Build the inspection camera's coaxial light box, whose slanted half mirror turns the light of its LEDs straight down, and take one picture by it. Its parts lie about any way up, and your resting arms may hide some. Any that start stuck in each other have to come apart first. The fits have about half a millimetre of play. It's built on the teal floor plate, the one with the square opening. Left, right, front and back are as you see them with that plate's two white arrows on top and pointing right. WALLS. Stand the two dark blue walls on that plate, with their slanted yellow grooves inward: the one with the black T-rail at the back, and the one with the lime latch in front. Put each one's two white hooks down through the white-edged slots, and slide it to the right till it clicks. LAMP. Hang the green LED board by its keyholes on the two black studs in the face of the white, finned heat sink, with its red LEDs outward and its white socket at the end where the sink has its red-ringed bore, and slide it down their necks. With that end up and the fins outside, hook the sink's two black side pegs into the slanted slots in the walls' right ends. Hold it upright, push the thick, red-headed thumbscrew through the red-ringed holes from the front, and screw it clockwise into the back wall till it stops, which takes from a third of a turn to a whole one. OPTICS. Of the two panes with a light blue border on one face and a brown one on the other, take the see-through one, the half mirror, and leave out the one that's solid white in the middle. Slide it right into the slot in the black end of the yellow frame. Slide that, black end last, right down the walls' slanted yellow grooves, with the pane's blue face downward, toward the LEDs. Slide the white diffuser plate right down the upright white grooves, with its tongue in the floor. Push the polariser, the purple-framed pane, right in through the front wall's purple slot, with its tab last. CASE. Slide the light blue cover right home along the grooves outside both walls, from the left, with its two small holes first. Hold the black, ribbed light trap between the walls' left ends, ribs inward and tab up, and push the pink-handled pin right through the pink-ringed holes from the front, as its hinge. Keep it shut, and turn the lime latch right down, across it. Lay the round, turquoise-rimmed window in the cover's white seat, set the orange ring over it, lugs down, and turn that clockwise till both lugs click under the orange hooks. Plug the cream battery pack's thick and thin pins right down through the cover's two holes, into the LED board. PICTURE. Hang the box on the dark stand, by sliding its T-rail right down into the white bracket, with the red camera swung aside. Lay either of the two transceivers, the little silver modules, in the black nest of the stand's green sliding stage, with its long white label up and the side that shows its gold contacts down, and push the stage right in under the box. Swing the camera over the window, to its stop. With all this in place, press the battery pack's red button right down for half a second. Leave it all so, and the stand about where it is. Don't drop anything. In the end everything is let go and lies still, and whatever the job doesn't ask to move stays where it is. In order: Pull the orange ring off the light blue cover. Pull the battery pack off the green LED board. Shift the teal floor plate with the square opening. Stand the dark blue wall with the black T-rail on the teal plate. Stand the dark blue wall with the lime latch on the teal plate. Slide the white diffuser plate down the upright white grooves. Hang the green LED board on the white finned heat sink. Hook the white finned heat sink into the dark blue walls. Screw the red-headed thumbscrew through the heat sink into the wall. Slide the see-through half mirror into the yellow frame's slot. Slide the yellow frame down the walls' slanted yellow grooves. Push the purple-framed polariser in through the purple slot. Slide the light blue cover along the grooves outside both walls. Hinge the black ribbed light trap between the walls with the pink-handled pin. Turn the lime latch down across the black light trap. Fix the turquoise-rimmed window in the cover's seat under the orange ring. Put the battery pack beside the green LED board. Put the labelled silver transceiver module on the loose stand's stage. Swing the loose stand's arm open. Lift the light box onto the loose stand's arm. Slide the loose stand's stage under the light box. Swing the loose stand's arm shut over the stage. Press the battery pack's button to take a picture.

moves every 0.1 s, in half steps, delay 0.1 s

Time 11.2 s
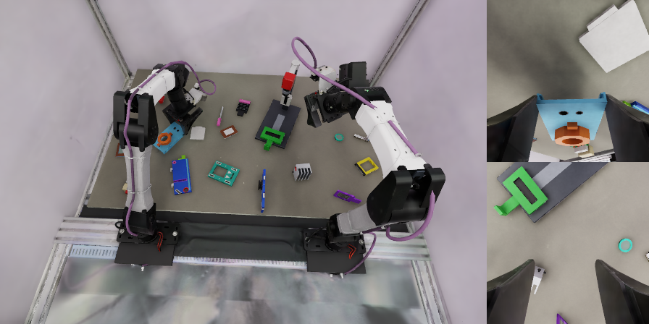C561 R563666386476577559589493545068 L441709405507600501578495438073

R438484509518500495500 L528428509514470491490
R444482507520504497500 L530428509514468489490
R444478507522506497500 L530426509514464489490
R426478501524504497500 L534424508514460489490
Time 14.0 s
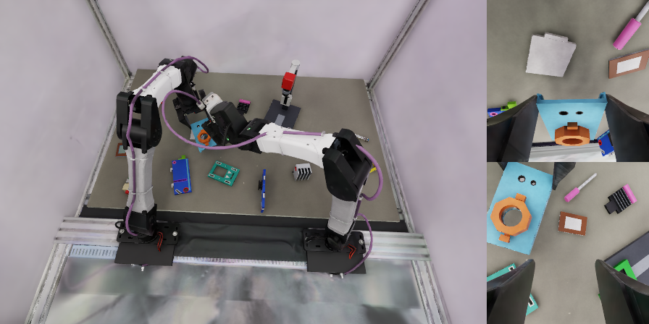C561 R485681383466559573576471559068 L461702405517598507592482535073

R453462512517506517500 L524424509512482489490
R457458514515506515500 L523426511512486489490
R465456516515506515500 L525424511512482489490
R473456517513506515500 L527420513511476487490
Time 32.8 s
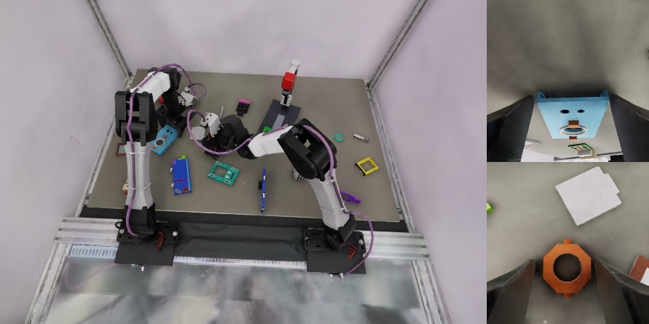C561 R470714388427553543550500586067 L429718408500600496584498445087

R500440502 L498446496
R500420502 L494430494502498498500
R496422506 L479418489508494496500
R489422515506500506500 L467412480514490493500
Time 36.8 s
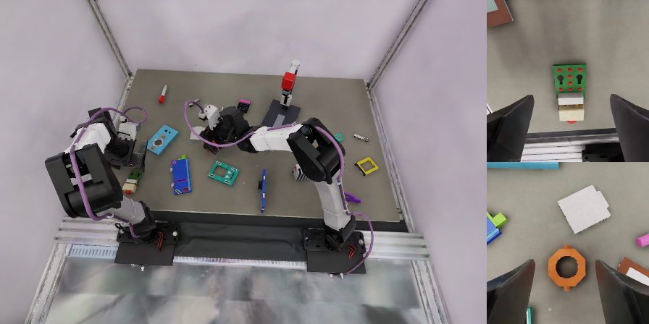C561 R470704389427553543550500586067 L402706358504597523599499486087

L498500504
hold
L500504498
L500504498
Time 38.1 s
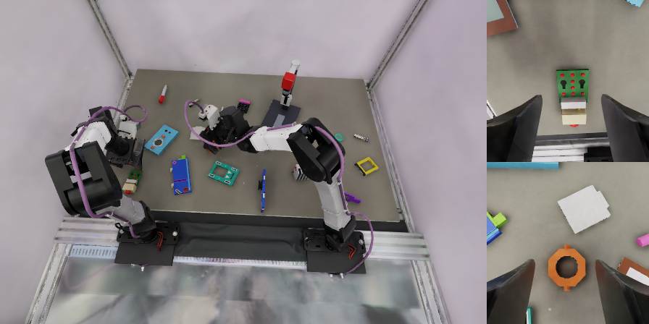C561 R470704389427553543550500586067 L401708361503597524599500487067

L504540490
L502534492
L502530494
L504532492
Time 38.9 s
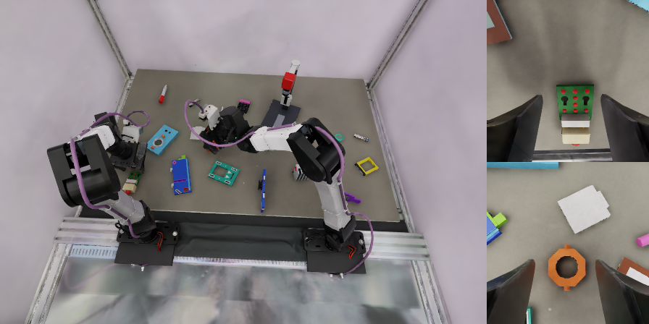C561 R470704389427553543550500586067 L400715361503597524599501487067

L505520486
L505514486
L505514486
L507514484
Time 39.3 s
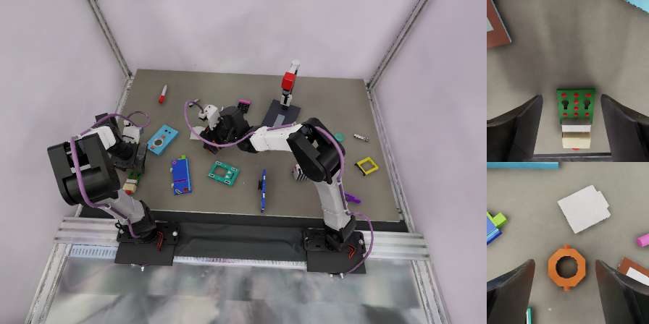C561 R470704389427553542550500586067 L400716361502597524599501487067

L507514484
L507512486
L504506492
hold
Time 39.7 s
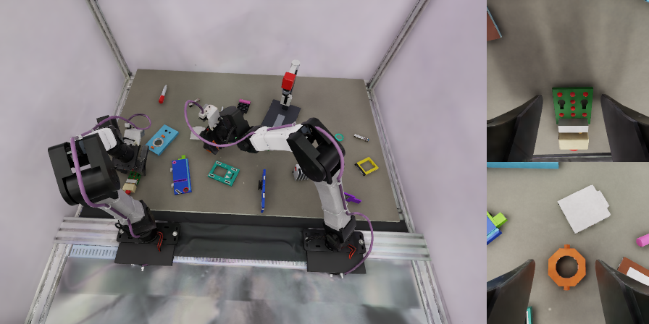C561 R470704389427553542550500586067 L401717359503597522599500488067

hold
hold
L500500498500498500463
L500500498500498500463
L500500500500500500474
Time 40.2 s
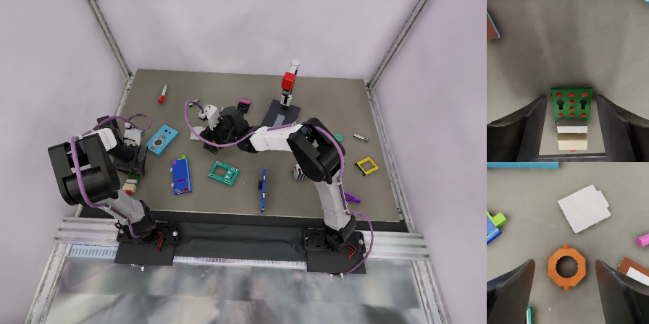C561 R470704389427553542550500586067 L401717359503597522599500488043

L500500500500500500488
L500500498500500500488
L500500500500500500488
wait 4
R502468496508494506489 L500484500
R504438490517488511489 L502470500
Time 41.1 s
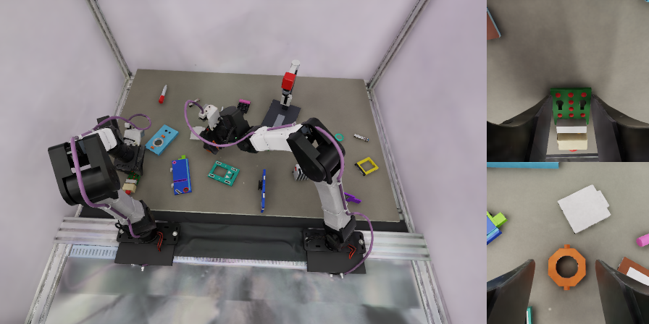C561 R470704389427553542550500586066 L401717359503597522599500488043

R505418488523486515491 L502460502
R509390482529480521500 L512448507502496494490
R507360484537478528500 L521438521506492490490
R505356486539478528500 L525438525507490486490
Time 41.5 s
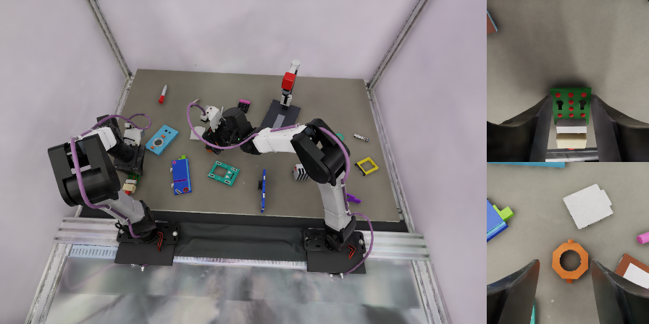C561 R471696385421547541544496590057 L402714360504598522599498490043

R511350479543476530500 L550430532509486474490
R517350473547476530500 L570422537508480464490
R526352463549474530500 L588408540508476454490
R530346461554474532500 L600400541506474448490
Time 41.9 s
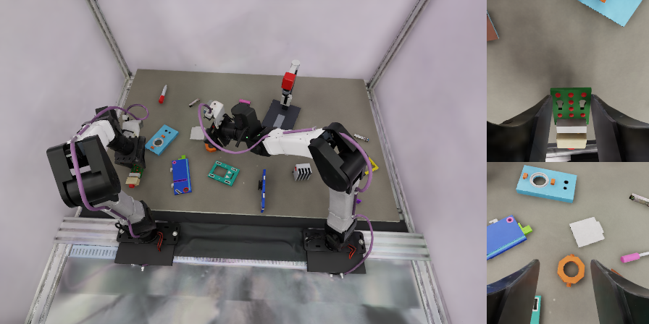C561 R472682380414533539537488592057 L409707364513596524599488497043

R530340465558474531500 L604392533501472444490
R529340469560476531500 L609390525497472442490
R527344471559478529500 L611384517493472440490
R525348471559478527500 L611382511491474438490
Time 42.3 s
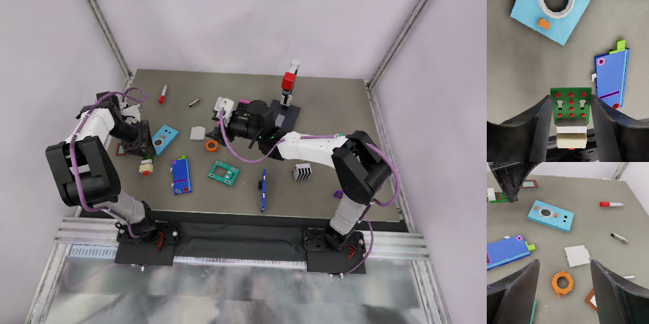C561 R475663376407513534530472591057 L422695370530591528594466508043

R529354469559480523500 L610376507487474437490
R532358464559480523500 L608374505485476437490
R536362458559482521500 L611374509481478437490
R540364454559482521500 L611378515477480437490
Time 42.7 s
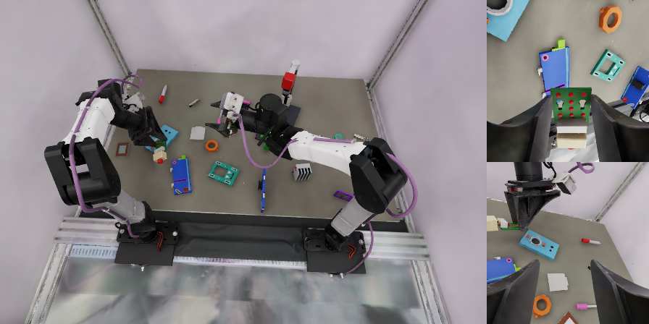C561 R477644372404495526525454585057 L435681373548583529581446521043

R542372450559484521500 L609384521473482437490
R546378448559486519500 L607390525467482437490
R538414460545492514500 L599398521465486442490
R529448475530496509500 L593400518465488446490
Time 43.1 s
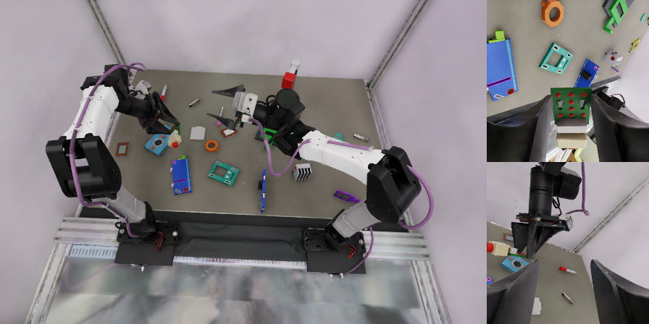C561 R481626365403481515524437574057 L449668378564572525565431533043

R519478487518498505500 L575412510470490453490
R516498497510500502500 L572412507470492455490
R514502499508502500500 L572408507466494454490
R514504501506502500500 L562416505472496459490
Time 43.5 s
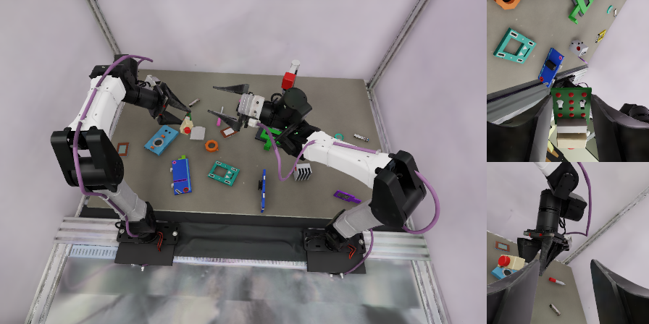C561 R482624364403478513524433570057 L459659381574564520551427546043

R514500501 L562414503470498459490
R510494500 L558420497470498461490
R508488496 L554418497470500463490
R504488494 L544432496477502469490
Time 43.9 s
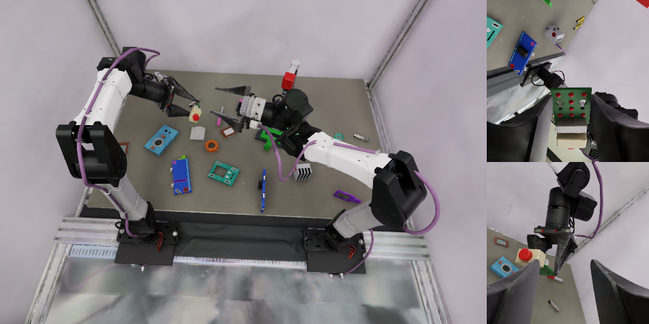C561 R483624364403479513524432569057 L468652383582556514540427555043

R502494496 L536436496479502473490
L530442495481502475490
R498506502 L530444493481502475490
R496506502 L528446493485504477490
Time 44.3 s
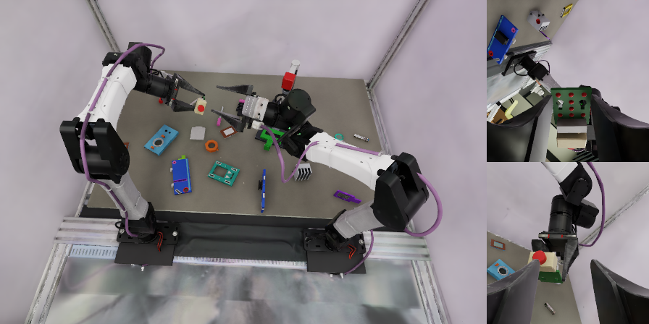C561 R484623364403477513525431568057 L472647383585551511535429561043

R498506502 L524448491485504479490
R498506502 L522450493487504479490
R498506502 L520450493487504481490
R498506502 L522452491487504481490
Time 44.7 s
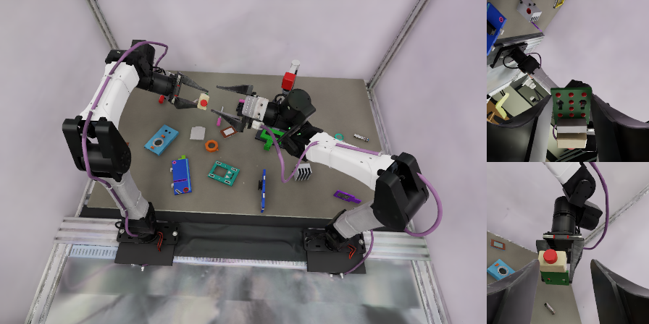C561 R484623364403477513525431568057 L474645384588548508531431565043

R498506502 L518454493491504482490
R498506502 L514460491493504484490
R498506502 L510464492495504484490
R498506502 L508466494497504486490
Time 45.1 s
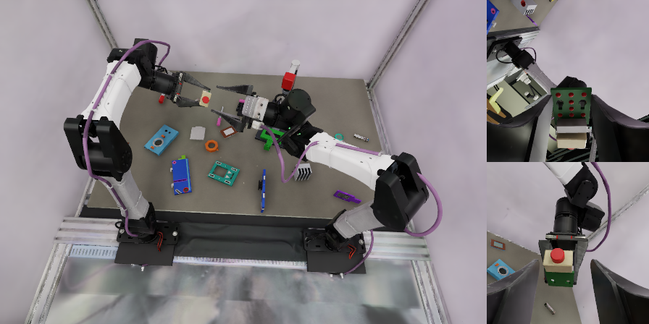C561 R484623364403477513525431568057 L476643384588546507530433568043

R498506502 L506468494497504486490
R498506502 L506468494497504486490
R498506502 L506472494499504488490
R498506502 L504480494498502492490
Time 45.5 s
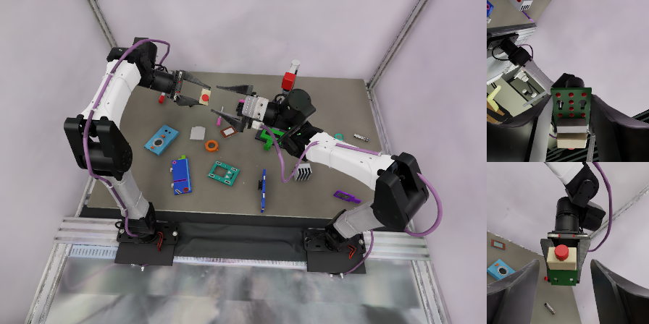C561 R484623364403477513525431568057 L476640383590543506528432567043

R498506502 L502490494
R498504502 L500496496
hold
hold
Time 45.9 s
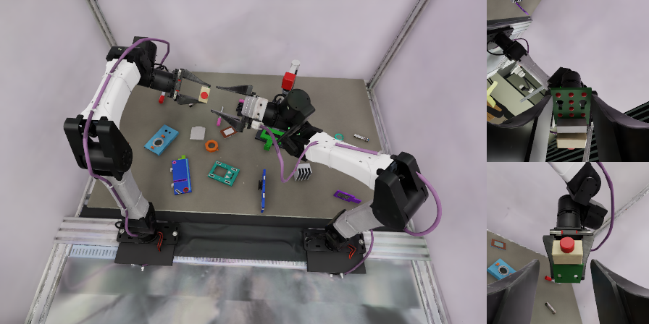C561 R484623364403478513525431568057 L476639383591540505527432568043

hold
hold
R488504511502496506500
R479506519502492510500
R473506525503490512500
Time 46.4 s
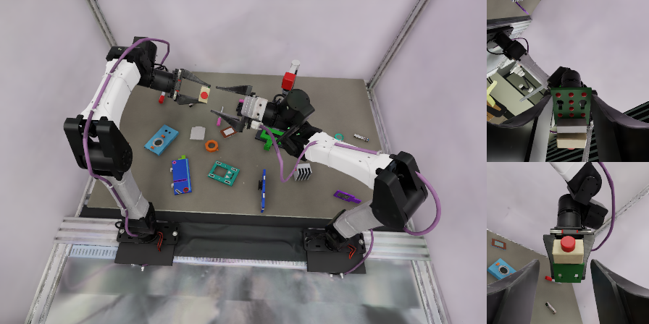C561 R482626365403478512524432569057 L476639383591540505527432568043

R481492519505492514500
R488462507509494516500
R490438498513496517500
R488434499515496515500
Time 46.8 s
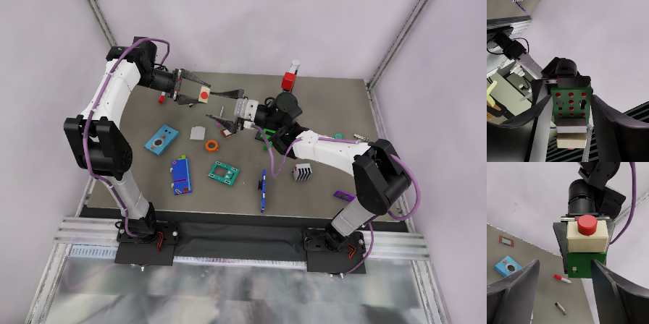C561 R479632368403478510523434572057 L476639383591540505527432568043

R484444501513498513500
R484456503508498510500
R482460503506498510500
R482460503506498508500
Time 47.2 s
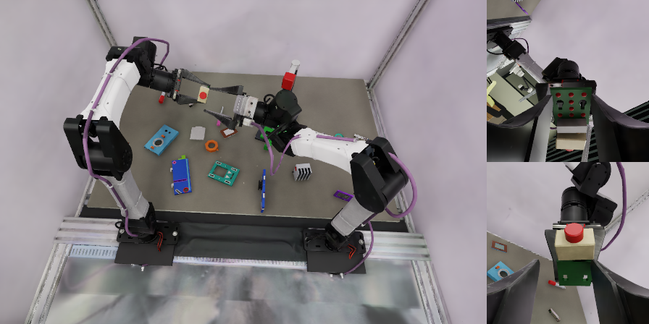C561 R478630370403476510524433570057 L476639383591540505526433569043

R484460499506498508500
R488462497506500508500 L506502496
R488462497506500508500 L506502496
R488462497506500508500 L506502496
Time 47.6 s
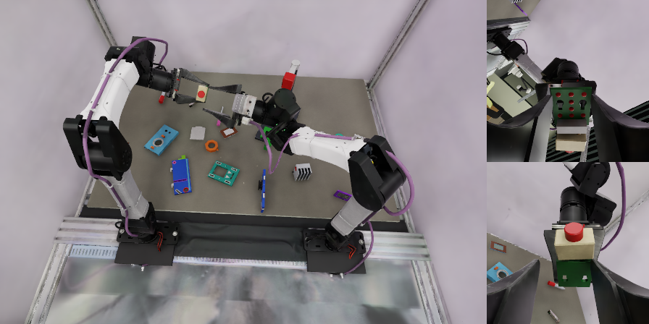C561 R477630370403476510524433570057 L476639383591540506525433569044

R490462496506500508500 L506502496
R490464494506500508500 L506502496
R496466494506500508500 L506502496
R498474492504500506500 L502502498
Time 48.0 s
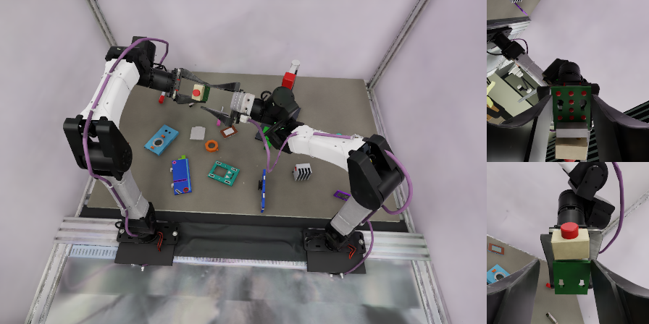C561 R475626370404474509525432569057 L477639382591541504527432568044

R504492498 L494500502
R508508506 L484498509
R508510506 L482498511
R508510506 L484498509
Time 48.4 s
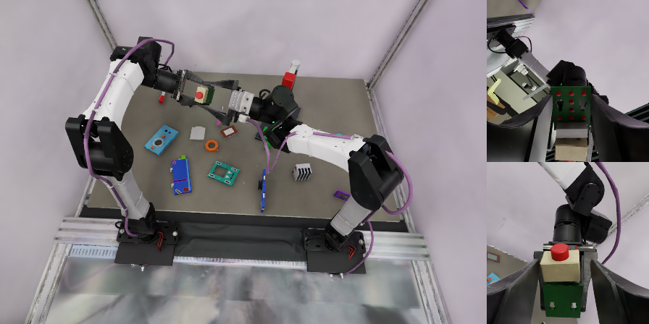C561 R474624369404472508526432568057 L478639382591541503529432568044

R508510504 L490498506
R506510502 L496498502
R504510500
R504508500
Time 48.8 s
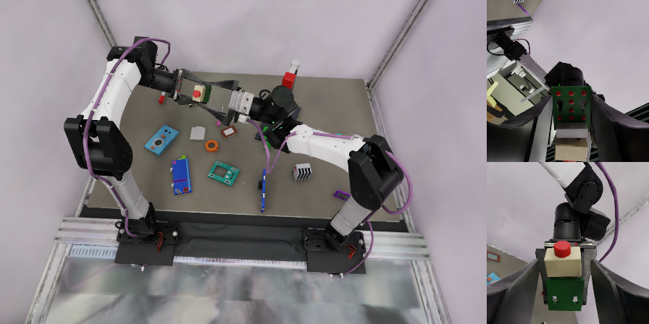C561 R474625369404472508525432569057 L477639383591541505527432568044

R504504500
R504498500
R504496500
R502494498
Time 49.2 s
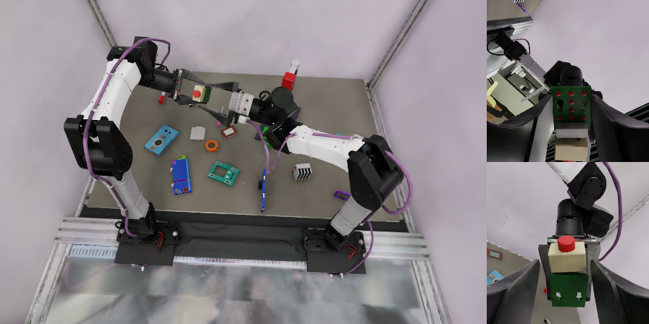C561 R475626369404473508525432569057 L477639383591541504527432568044

R502494498
R502494498
R500496498
hold
hold
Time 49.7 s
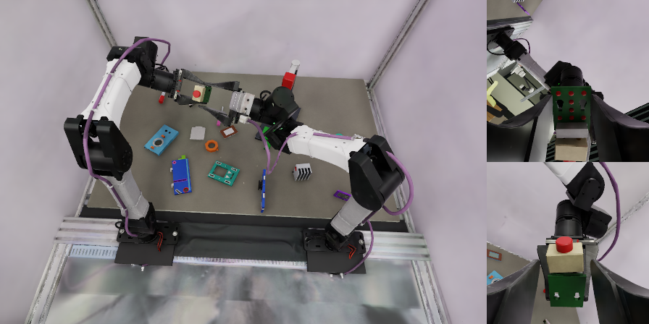C561 R475625369404472508525432569057 L477639383591541504527432568044

hold
R494500502
R488498503
R488496503
R482494505
R478494509
R478494509
R480498509
R480508507
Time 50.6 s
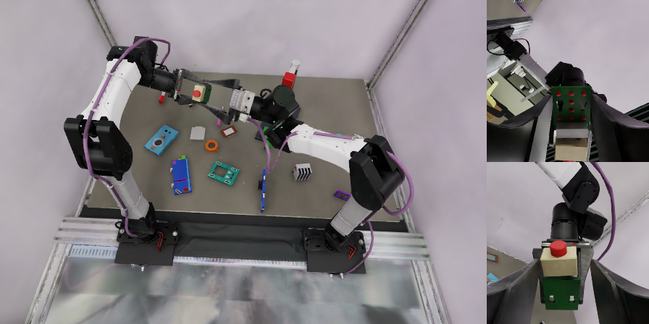C561 R475622370405471509527432568057 L477639383591541504527432568044

R480512507
R480512507
R480512507
R482512507
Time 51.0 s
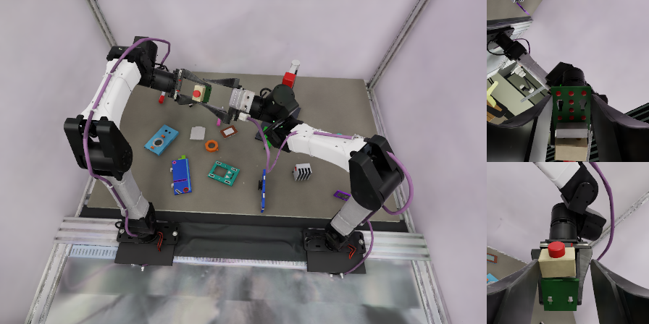C561 R474623370405471509527432568057 L477639383591541504527432568044

R486510503
R494504500
hold
R502494498
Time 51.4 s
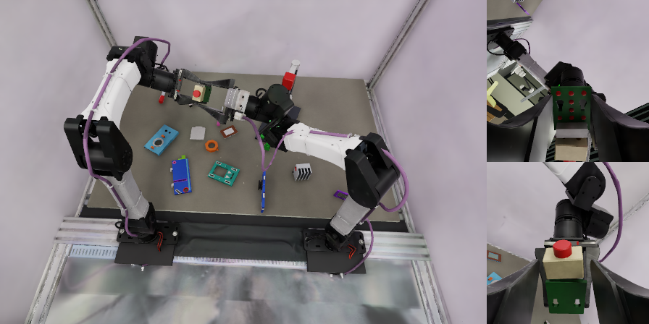C561 R472625371404473509525433570057 L477639383591541504527432568044

R502494500
R502494498
R502496498
R502496498
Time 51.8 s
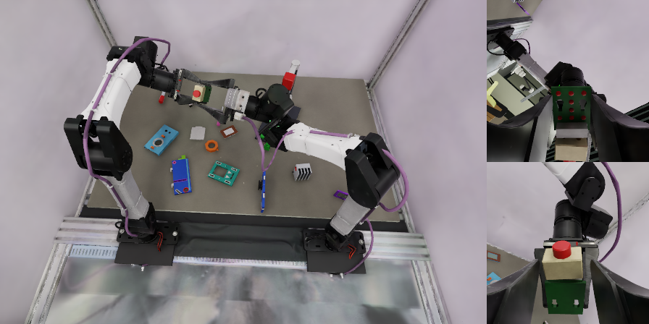C561 R472625371404473509526432569057 L477639383591541504527432568044

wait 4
R500498498502500502468
R500498498502500502468
R502498498502500502477
R502498500502500502488
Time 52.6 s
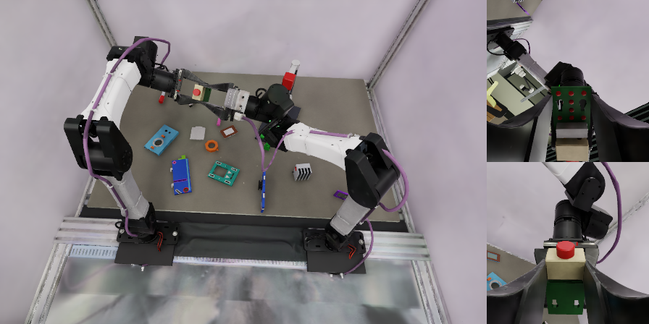C561 R472624371404473509526432569038 L477639383591541504527432568044

R502498500502500502488
R500498500502500502488
hold
hold
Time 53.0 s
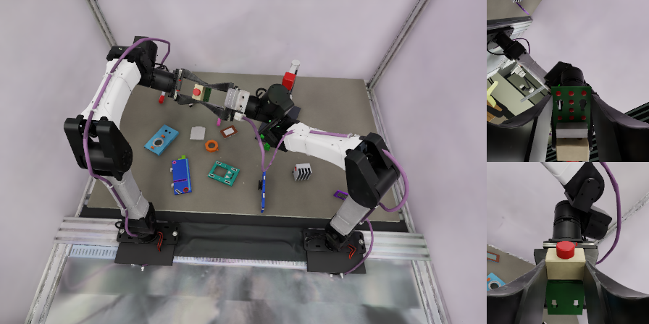C561 R472624371404472509526432569038 L477639383591541504527432568044

hold
hold
hold
hold
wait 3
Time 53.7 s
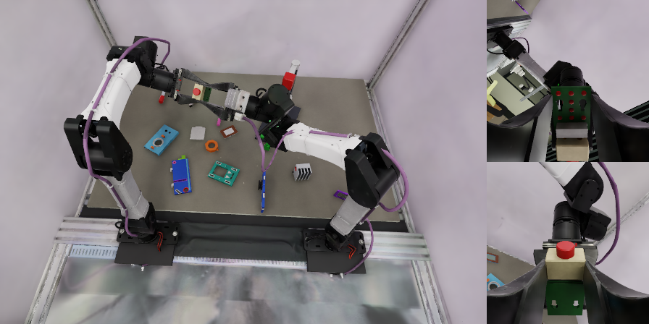C561 R472624371404472509526432568038 L477638383591540504527432568044

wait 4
R500500498
R500496494
R498492492
R497490488
R497486484
R495482482
R495478476
R495472472
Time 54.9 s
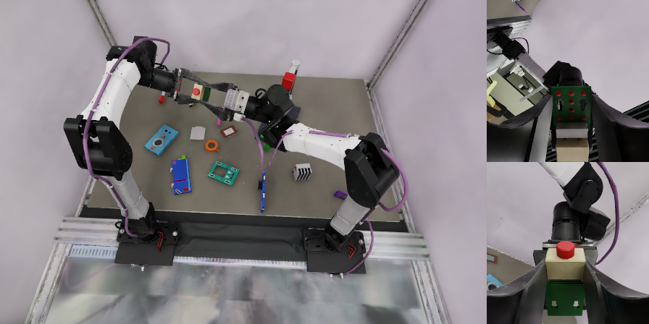C561 R472624370405471509527432568038 L477639383591540505527432568044

R494468468
R494462462
R496466468
R501472480
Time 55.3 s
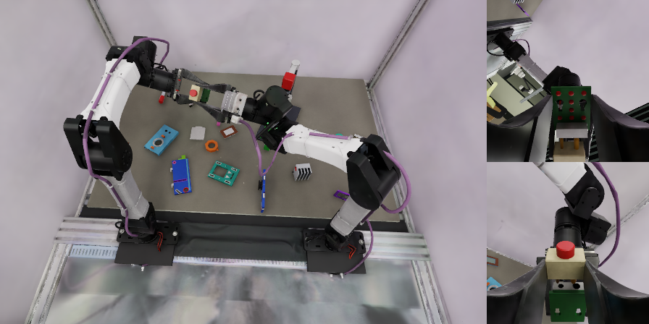C561 R470622366404471508526432568038 L476639383591541505527432568044

R508476494
R508476496
R508476496
R508476496
